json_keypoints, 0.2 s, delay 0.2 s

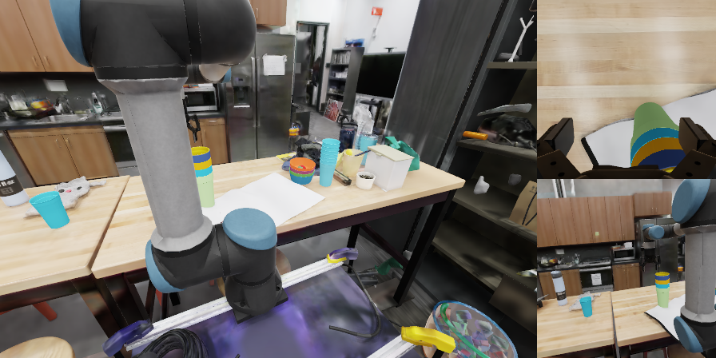R 508 79 245, 0 0 -100, -11 -99 0, 84. Camera -360 127 520, 79 -38 -48, -43 -90 0
{"arm": {"points": [508.1, 79.7, 365.0, 514.1, 131.4, 244.9, 502.2, 27.6, 245.1]}}

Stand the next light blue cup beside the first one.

{"arm": {"points": [475.3, -92.9, 380.1, 483.4, -41.5, 259.9, 467.3, -145.2, 260.2]}}
